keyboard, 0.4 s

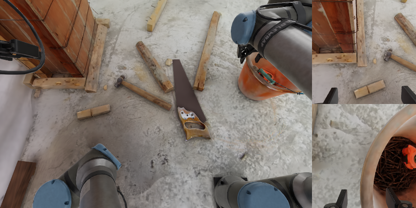R 398 564 449, 14 99 -1, 99 -14 -4, 56. L -365 355 299, 5 89 46, 100 -4 -2, 88. Camera 765, -1 92 40, 100 1 0

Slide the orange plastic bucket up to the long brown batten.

R> w1 x56
